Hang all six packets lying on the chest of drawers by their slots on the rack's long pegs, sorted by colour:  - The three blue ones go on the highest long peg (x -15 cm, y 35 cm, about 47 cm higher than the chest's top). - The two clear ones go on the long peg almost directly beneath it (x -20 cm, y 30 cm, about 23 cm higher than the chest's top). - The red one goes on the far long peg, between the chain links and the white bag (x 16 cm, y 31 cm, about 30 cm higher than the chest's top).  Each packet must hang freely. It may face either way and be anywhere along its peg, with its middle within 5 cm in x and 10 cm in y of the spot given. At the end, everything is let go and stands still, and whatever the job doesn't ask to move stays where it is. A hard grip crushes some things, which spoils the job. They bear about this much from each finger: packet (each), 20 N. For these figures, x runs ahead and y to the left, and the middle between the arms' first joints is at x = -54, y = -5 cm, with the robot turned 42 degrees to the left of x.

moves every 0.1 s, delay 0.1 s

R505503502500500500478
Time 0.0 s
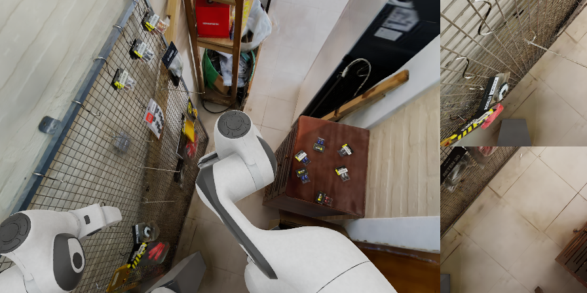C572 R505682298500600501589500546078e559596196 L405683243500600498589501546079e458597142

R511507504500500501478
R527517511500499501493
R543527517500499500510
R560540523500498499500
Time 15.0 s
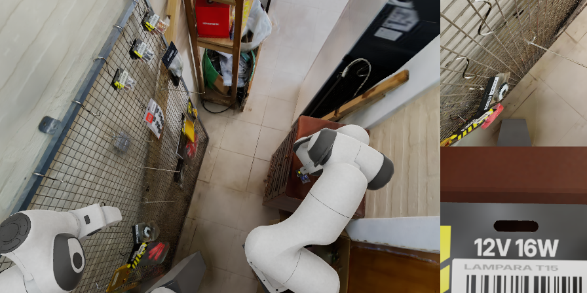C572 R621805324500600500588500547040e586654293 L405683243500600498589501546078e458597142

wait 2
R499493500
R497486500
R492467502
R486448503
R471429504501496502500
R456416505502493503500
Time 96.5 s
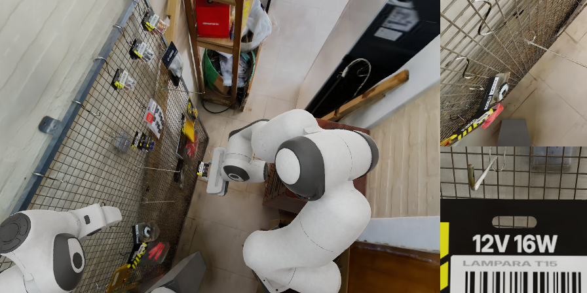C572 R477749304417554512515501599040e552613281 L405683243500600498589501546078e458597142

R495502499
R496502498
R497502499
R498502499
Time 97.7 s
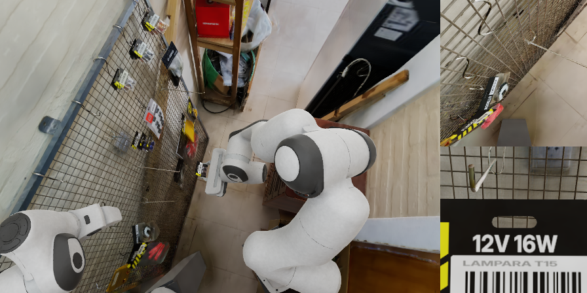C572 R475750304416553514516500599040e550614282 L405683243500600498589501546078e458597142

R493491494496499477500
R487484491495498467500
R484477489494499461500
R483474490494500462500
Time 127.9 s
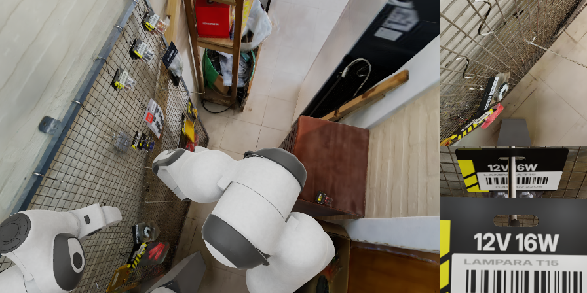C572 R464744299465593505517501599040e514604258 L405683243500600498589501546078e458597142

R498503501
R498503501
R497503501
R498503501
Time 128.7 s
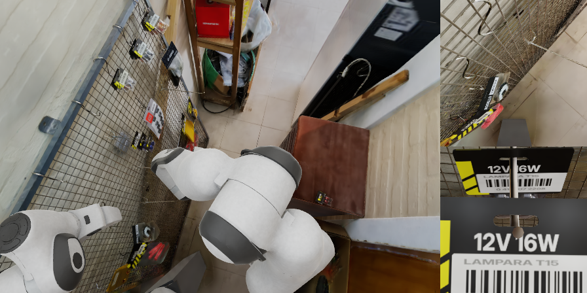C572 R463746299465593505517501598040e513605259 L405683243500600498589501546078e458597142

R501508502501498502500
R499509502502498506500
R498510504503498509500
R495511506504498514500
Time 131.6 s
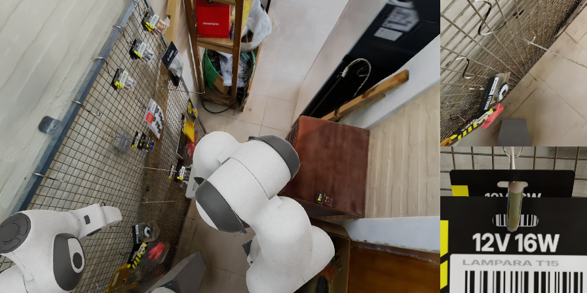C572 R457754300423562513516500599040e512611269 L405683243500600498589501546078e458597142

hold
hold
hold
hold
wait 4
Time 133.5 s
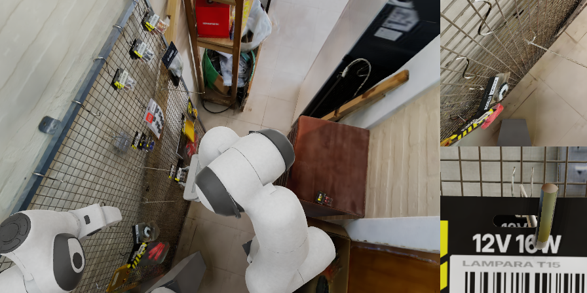C572 R451755299409540513515502599040e511618276 L405683243500600498589501546078e458597142

R495504509503501505500
R497503508502501503500
R498503508502501503500
R498503508502501503500
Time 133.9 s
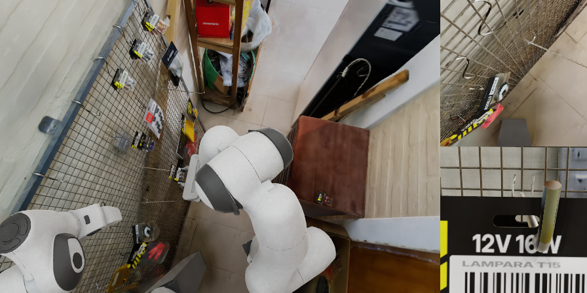C572 R450756299408537514515501599040e511620278 L405683243500600498589501546078e458597142

R498503508502501503500
R499503506
R500502503
R500502500
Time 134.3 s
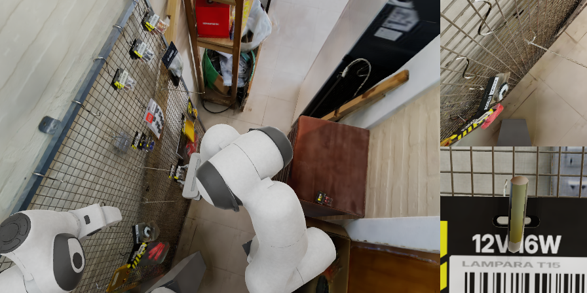C572 R449756302407534516516500599040e511621279 L405683243500600498589501546078e458597142

R501501497
R500501497
R501500497
R501500498
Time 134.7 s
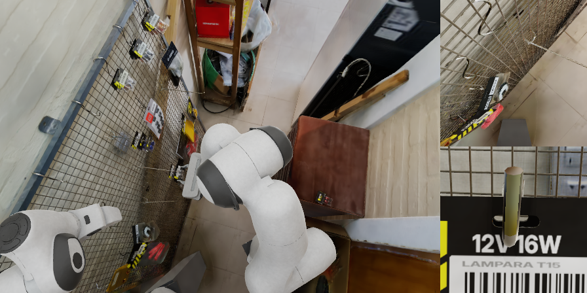C572 R449756302407534515516500599040e511621280 L405683243500600498589501546078e458597142

hold
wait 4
R501500499500500499516
R501500500500500499516
R501499500500500499510
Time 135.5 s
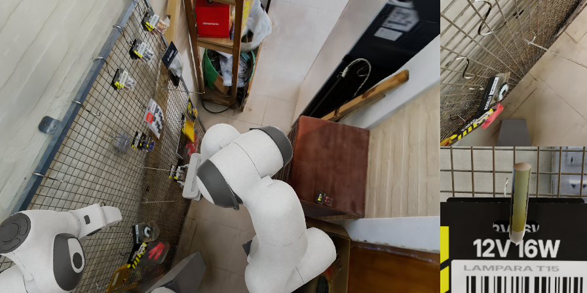C572 R449757301407534515516500599052e511621280 L405683243500600498589501546078e458597142

hold
hold
hold
hold
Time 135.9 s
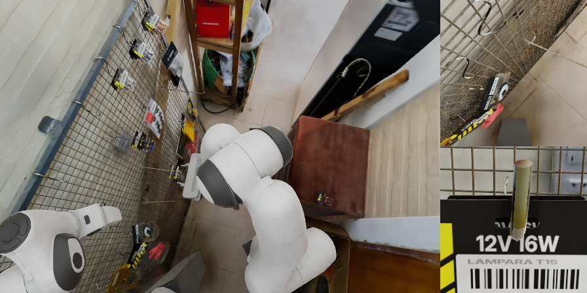C572 R449757301407535515516500599055e511621280 L405683243500600498589501546078e458597142

hold
R506497500
R513496498
R533493497500500497500
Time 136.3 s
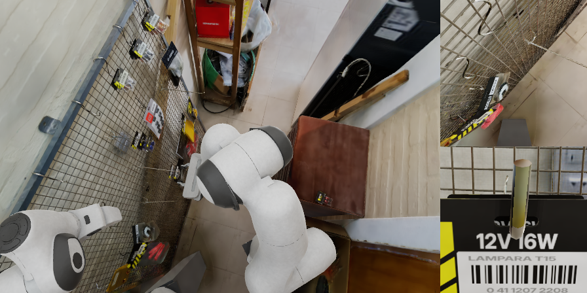C572 R450757301408535515516500599055e512620279 L405683243500600498589501546078e458597142

R550490496499501495500
R571487499497502486500
R584483502495504478500
R590479504494505472500
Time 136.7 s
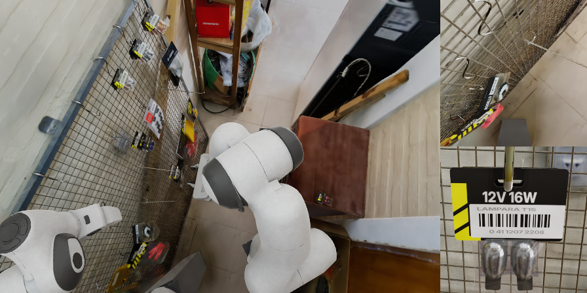C572 R468757301413548514516499599055e517615276 L405683243500600498589501546078e458597142

R590475505493506470500
R589474505492507469500
R588475504491507469500
R588479502491507471500
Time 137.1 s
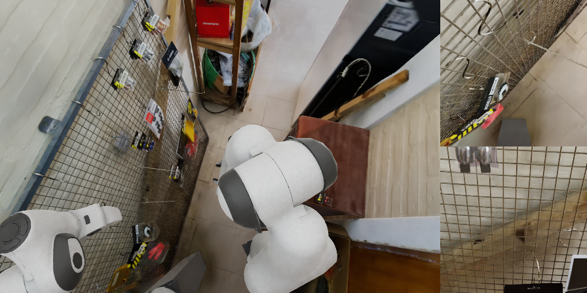C572 R493753303433573514519498598055e525605267 L405683243500600498589501546078e458597142

R588484501491508472500
R588491497492508475500
R588497494492508477500
R588503490492507480500
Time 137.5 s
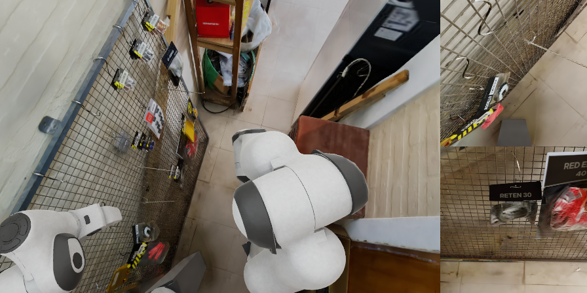C572 R525749304464593511524498597055e532599260 L405683243500600498589501546078e458597142

R588508487492507482500
R587513484493507485500
R587518482493507486500
R586525480494507489500
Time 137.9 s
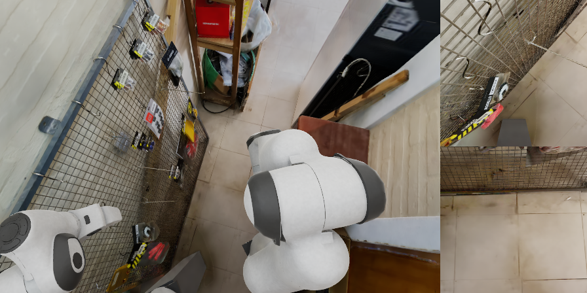C572 R549750301480598508528498596055e537599262 L405683243500600498589501546078e458597142

R586530479494505490500
R586535478495504493500
R586539479496504494500
R586542479497504495500e525547557
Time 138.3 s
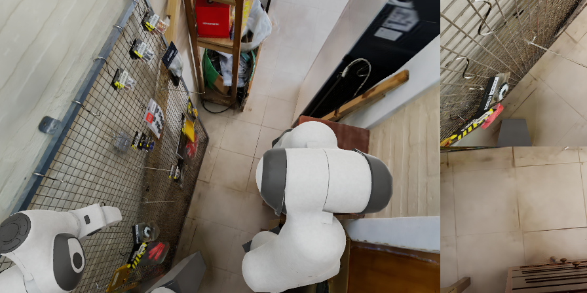C572 R578756293492600504534499594055e544605271 L405683243500600498589501546078e458597142

R585544479497504497500e529552556
R585546479498504497500
R585546480498503497500
R586547479498503497500
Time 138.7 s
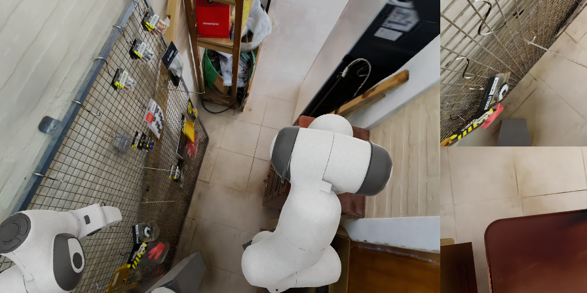C572 R599764286495600502537500593055e553614282 L405683243500600498589501546078e458597142

R586547479498503498500
R581553480499503498500
R575558481499503498500
R555565487
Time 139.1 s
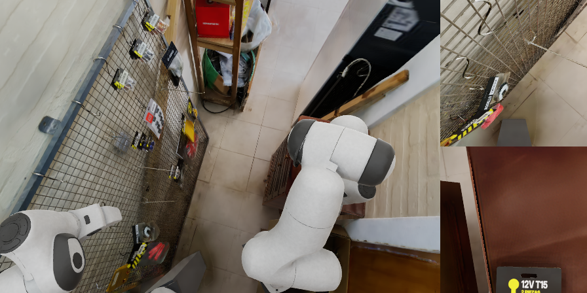C572 R623774279498600501541500591055e565628290 L405683243500600498589501546078e458597142

R538571493
R519565500
R507556505e506558518
R503539506e500541514
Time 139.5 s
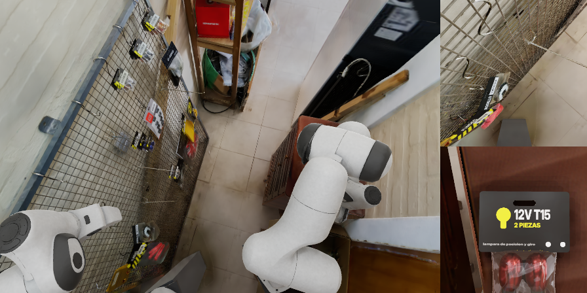C572 R634789275499600500542500591055e575644295 L405683243500600498589501546078e458597142

R502525506
R503514505
R502509505
R501508505
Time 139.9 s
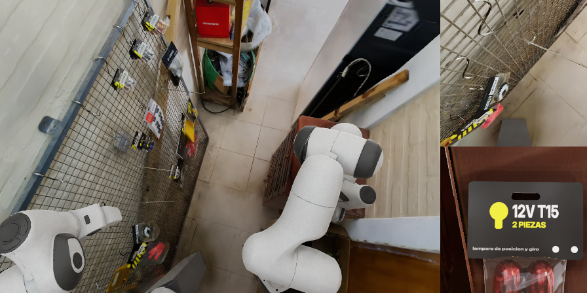C572 R635795276499600499542501591055e575651297 L405683243500600498589501546078e458597142

R501507504
R501507502
R501506500
R501504499
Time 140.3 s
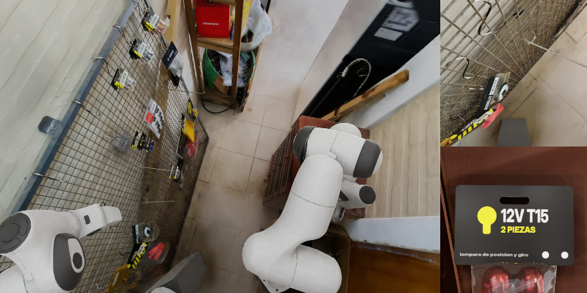C572 R635796277499600501542500591055e575652298 L405683243500600498589501546078e458597142

hold
hold
hold
R500498501
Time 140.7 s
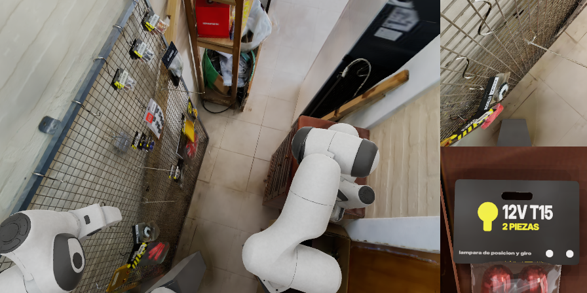C572 R635797277499600500542500591055e575654298 L405683243500600498589501546078e458597142

R499498500
hold
R499498500
R499498500
R499498500
R499498500
R495503502
R492507504499501500500
R491512504
R491515504
R493517502
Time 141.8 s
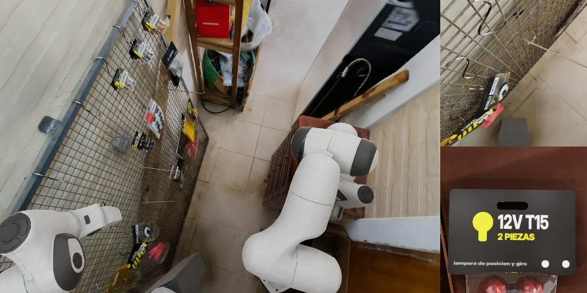C572 R633798278499600501542500591055e574655299 L405683243500600498589501546078e458597142

R496517501
R499516500
R500516500e495519505
R501516500e495520506
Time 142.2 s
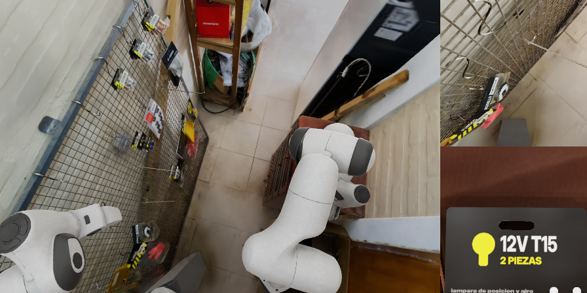C572 R632801278498600501542500591055e573657299 L405683243500600498589501546078e458597142

R501516501
R502513500
R503510500
R503507499
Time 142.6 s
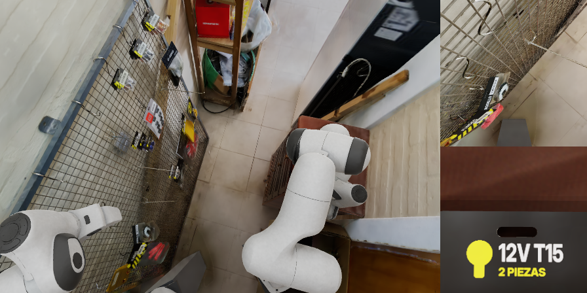C572 R631803278499600500542500591055e573659300 L405683243500600498589501546078e458597142

R503505499
R503505500
R502505500
R502505500500501500495
